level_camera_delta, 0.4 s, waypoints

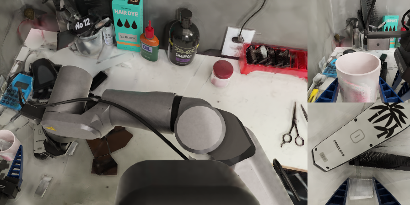R -212 845 355, -24 97 10, 40 0 92, 34. L -318 750 303, 20 0 98, 98 0 -20, 53. Camera 857, 1 87 49, 100 -1 0

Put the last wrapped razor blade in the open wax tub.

R477414483506476541466 L500500500500500500459
